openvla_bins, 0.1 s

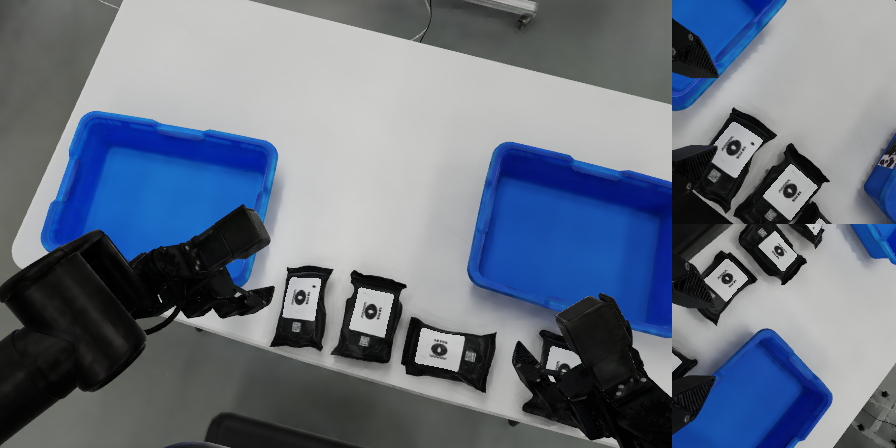R 252 136 781, -13 -24 96, 87 -48 -1, 61. L -111 64 900, 39 1 92, 47 86 -20, 61. Camera 1013, 0 -30 -95

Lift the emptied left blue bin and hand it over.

123 126 127 127 128 120 149 117 124 129 127 128 120 149
